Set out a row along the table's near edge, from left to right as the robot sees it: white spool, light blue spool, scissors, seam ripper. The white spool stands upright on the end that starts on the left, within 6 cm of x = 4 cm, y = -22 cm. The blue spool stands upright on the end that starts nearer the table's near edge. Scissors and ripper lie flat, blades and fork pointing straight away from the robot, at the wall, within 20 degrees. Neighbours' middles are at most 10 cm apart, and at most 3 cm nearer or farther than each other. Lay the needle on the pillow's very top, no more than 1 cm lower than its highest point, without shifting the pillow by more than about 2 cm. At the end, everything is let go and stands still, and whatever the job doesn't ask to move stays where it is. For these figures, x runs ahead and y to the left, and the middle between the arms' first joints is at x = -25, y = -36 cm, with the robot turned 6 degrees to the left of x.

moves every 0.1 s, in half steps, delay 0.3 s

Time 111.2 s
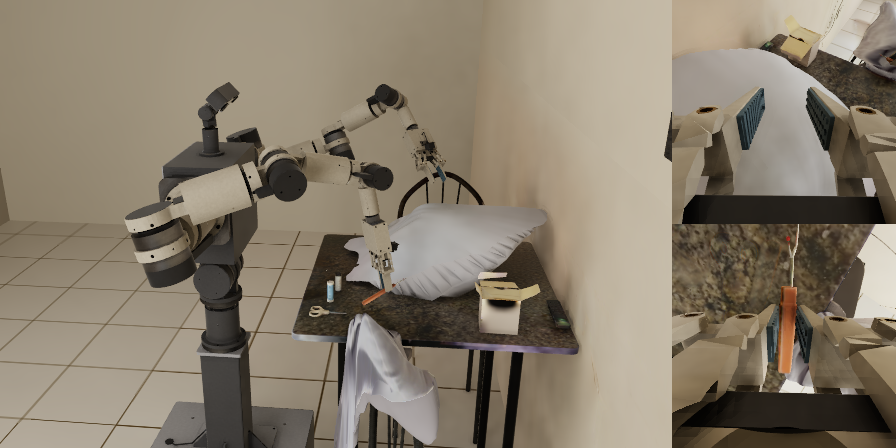C520 R530692650521598497525492404014e463599616 L577646747535565432411500454036e495624815

hold
hold
R483516496501504506490e505504493
R442556486504514522490e518510478
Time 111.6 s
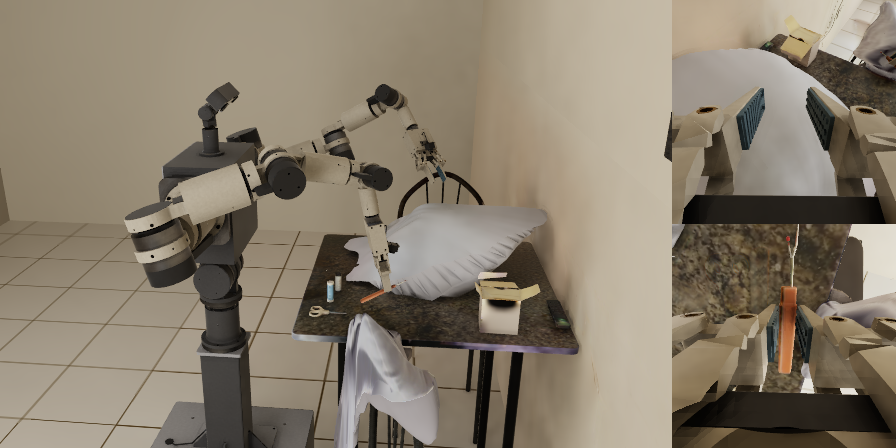C520 R530692650521598497511495401014e463599616 L577646747535565432411500454036e495624815

R394594483508526535490e530520461
R360602488507530544490e537528450
R351584501507526544490e537534448
R372558507506520536490e529532453
R418530506504512522490e519520470
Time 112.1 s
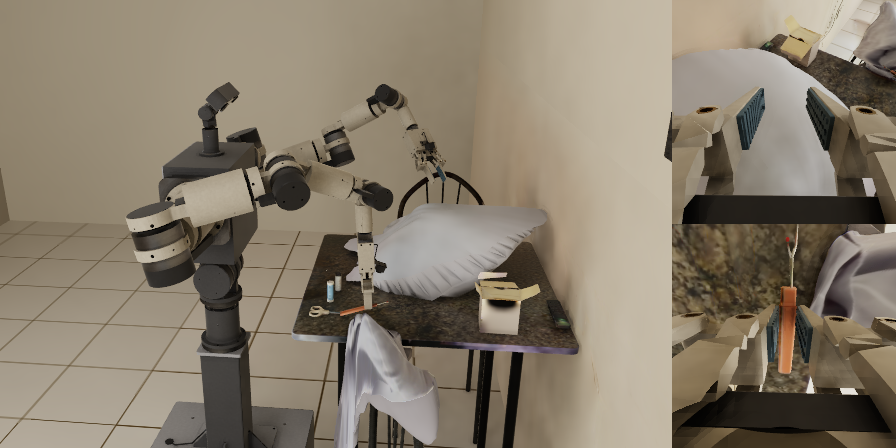C520 R513706647501600499497499400014e467601611 L577646747535565432411500454036e495624815

R468510503503504508490e507508487
R494502503
hold
hold
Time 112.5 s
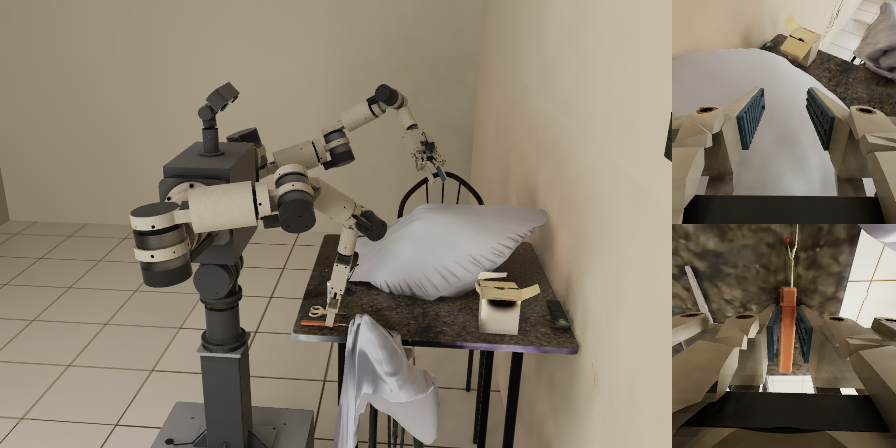C520 R491717648480598503485500401014e472607603 L577646747535565432411500454036e495624815

hold
R500504500
R500508500
R500506500500500500521
R500502500500500500521
R500500500500500500518
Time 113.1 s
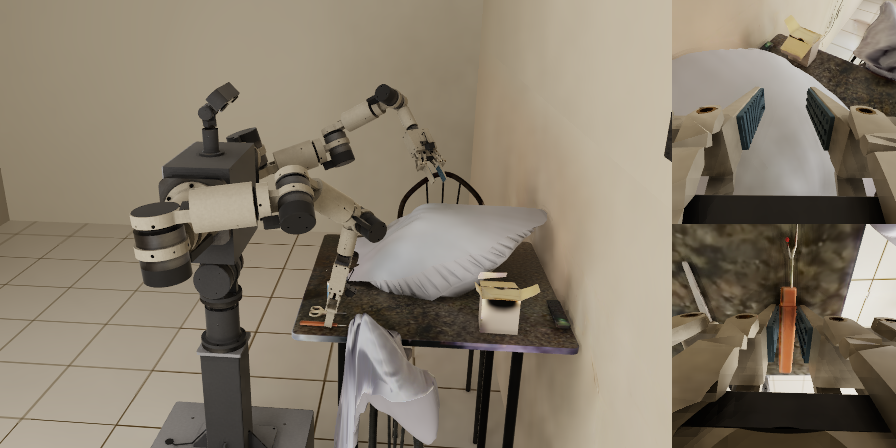C520 R491718648480598504485500401014e472607602 L577646747535565432411500454036e495624815

hold
hold
hold
hold
